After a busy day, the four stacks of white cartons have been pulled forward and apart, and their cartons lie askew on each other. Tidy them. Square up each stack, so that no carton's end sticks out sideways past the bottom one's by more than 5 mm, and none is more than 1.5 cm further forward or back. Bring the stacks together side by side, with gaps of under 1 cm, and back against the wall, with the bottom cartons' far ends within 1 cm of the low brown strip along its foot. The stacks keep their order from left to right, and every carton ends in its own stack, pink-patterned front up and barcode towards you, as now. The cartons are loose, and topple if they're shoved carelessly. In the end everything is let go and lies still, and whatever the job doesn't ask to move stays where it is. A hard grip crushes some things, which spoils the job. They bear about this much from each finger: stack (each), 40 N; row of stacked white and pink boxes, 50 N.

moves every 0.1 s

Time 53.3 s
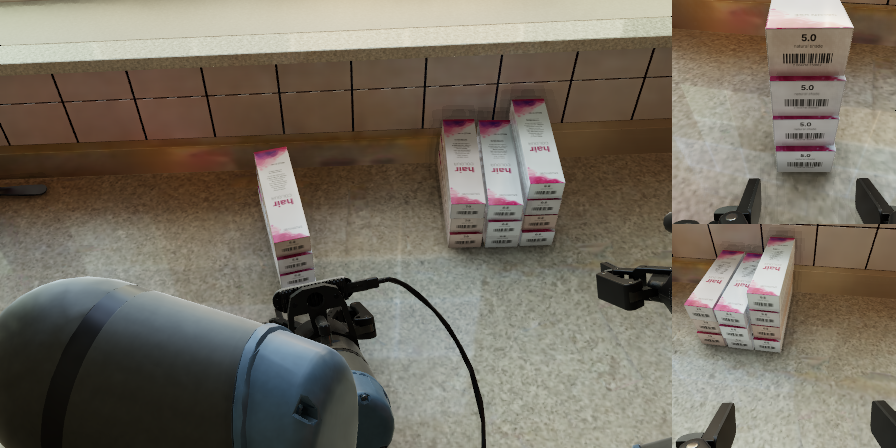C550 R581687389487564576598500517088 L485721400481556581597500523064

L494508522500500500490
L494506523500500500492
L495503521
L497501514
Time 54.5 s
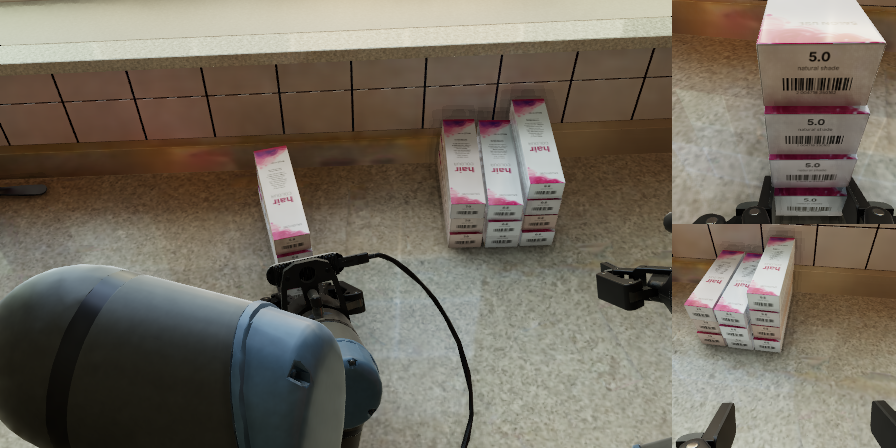C550 R581687389487564576598500517088 L483722409481556580597500523045

L500494500
L500496500
L500497500
L500498500
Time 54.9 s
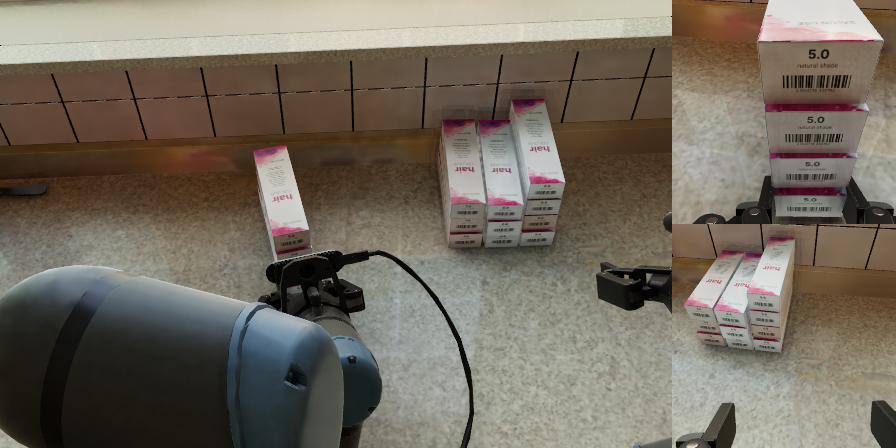C550 R581687389487564576598500517088 L483721409481557580597500523045

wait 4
L504500502500501500490
L507500503
L516500506500503500490
L522501507500503500490
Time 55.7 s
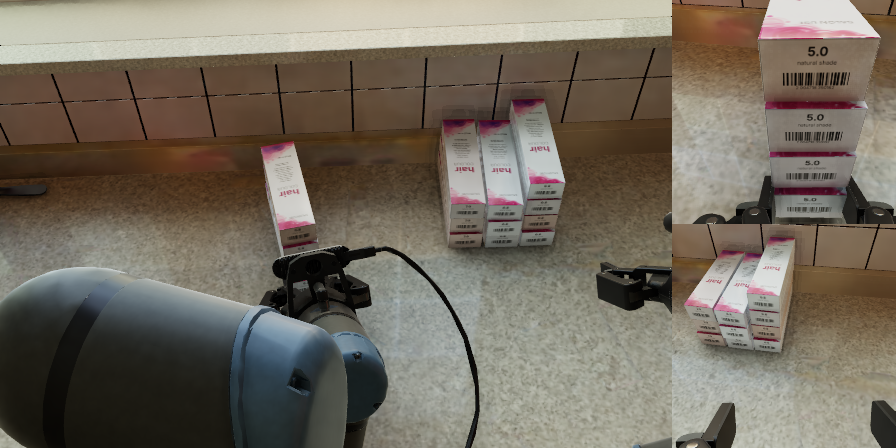C550 R581687389487564576598500517088 L487720411482556581598500521045

L530502510500505500490
L534503511500505500490
L538503513500506501490
L541503514499506501490
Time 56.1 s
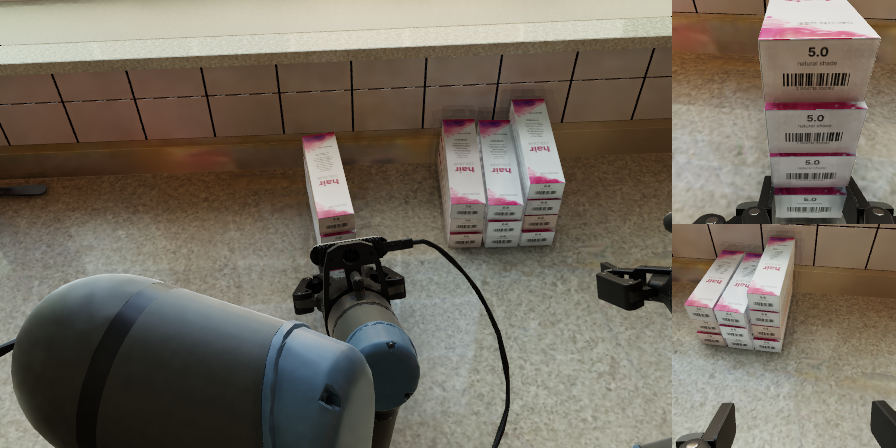C550 R581687389487564576598500517088 L499720415488556582599500515045

L542503514499507500490
L542503514499507500490
L541503513500507500490
L540503513500506500490
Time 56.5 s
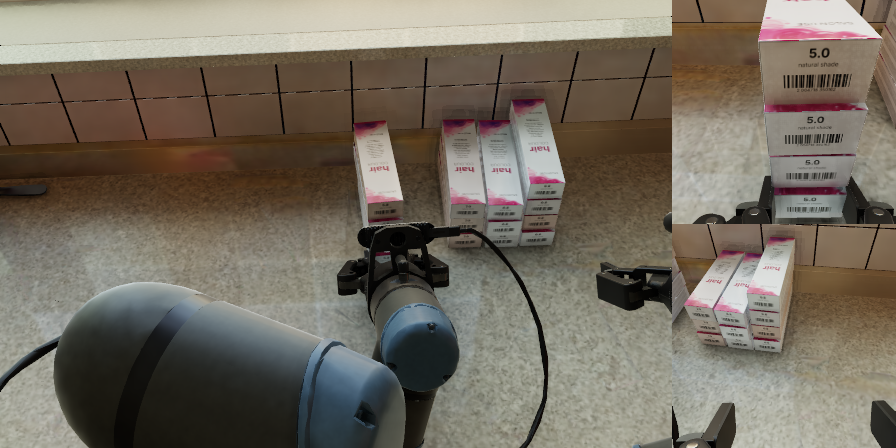C550 R581687389487564576598500517088 L514720420495556583600501506045

L535503512500505500490
L533503511500505500490
L526503508499504501490
L522503505499503500490
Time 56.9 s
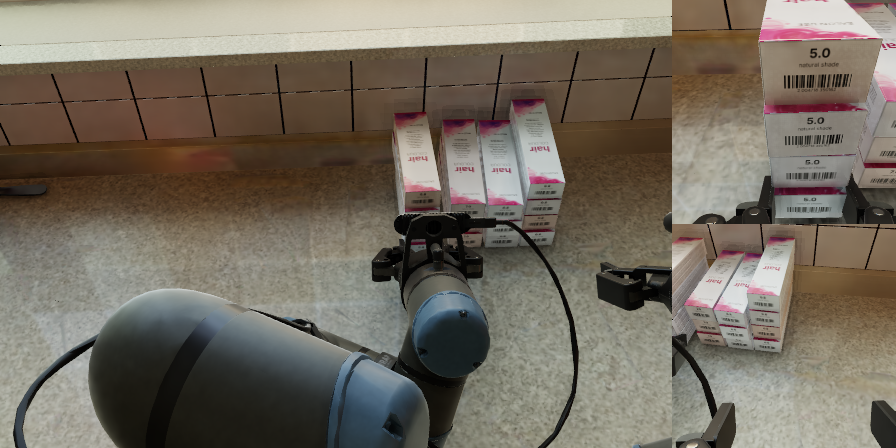C550 R581687389487564576598500517088 L525720424499556583600501501045

L513504502
L507505501
L502507500
L501508500
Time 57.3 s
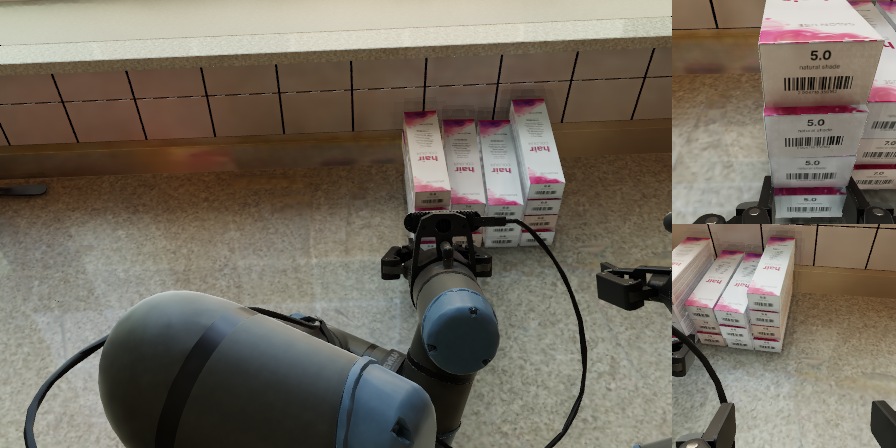C550 R581687389487564576598500517088 L528721424500556583600500500045

L501507499
L501505500
L501503499500500500514
L500504500500500500510
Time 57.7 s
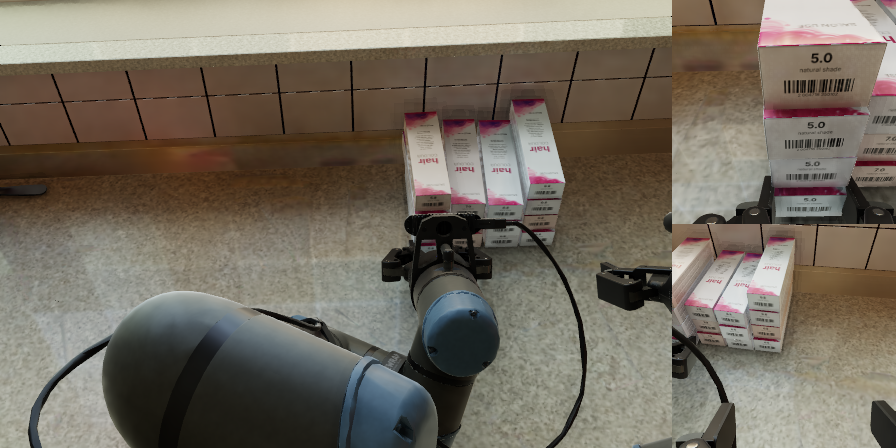C550 R581687389487564576598500517088 L528722424500556583600500500050

L500503495500500500510
L500504491
L500503485
L501500483
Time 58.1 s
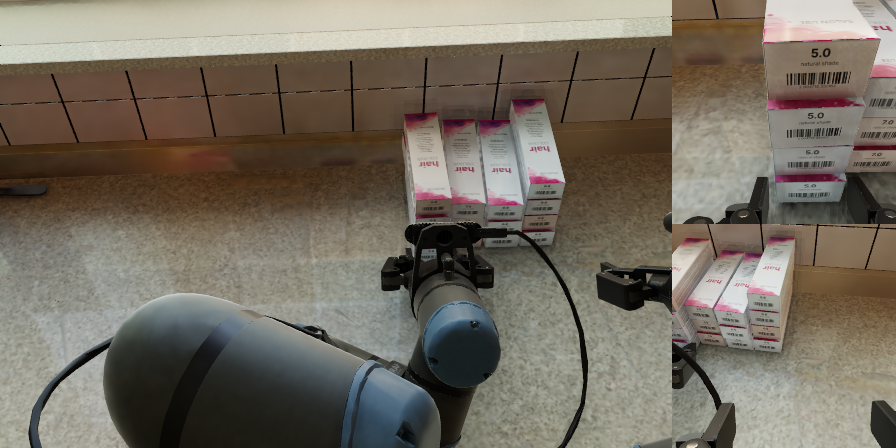C550 R581687389487564576598500517088 L528723421500556583600500500055

L501500486
L501500492
L500500497500500500470
L500500499500500500470
